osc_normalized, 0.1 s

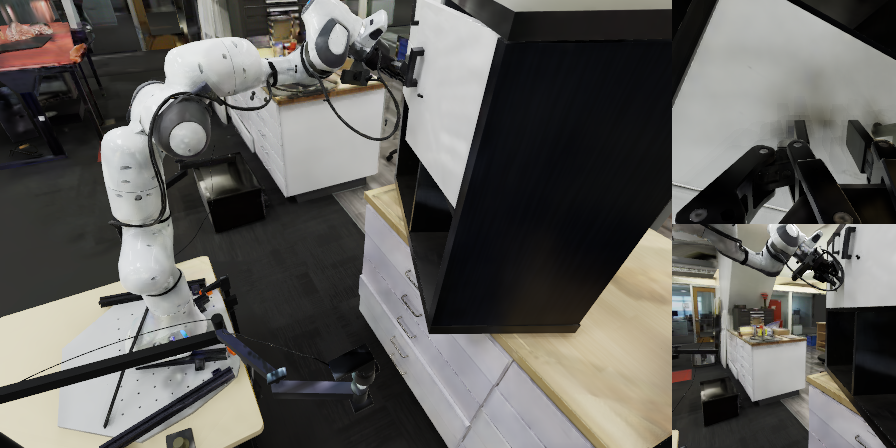R 775 62 501, 79 -22 -57, 8 96 -26, 34. Camera 102 -763 843, 36 68 -64, 89 -46 2

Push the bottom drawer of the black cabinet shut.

[0.007, -0.006, 0.001, 0.007, 0.003, -0.002, 0.22]
